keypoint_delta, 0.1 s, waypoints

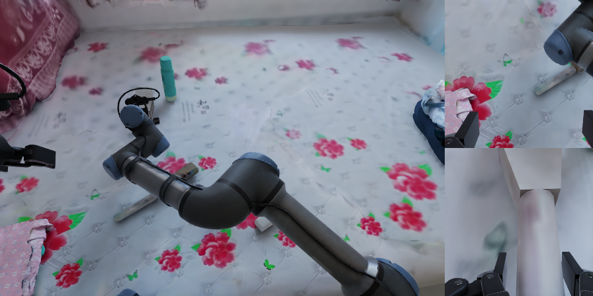R -331 779 851, -14 73 67, 98 -1 21, 50. L -394 428 336, -5 88 47, 99 0 11, 87. Camera 841, 1 74 68, 100 -2 0

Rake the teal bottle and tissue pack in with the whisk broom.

R486514502562501513484502488
